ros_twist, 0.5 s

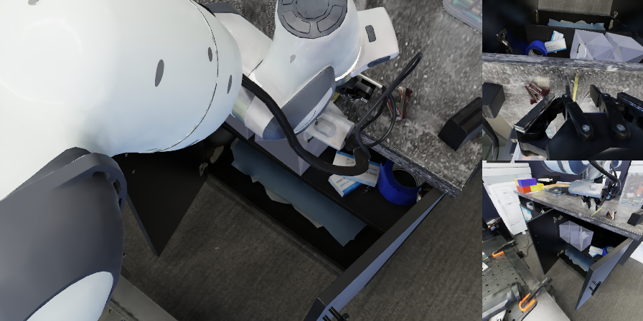R 771 0 59, 43 5 -90, -13 99 0, 36. Camera 292 -200 733, 36 30 -88, 64 -77 0

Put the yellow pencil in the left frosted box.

twist: {linear: {x: 0.030, y: 0.004, z: -0.054}, angular: {x: 0.00, y: 0.00, z: 0.00}}
gripper: {position: 0.036}
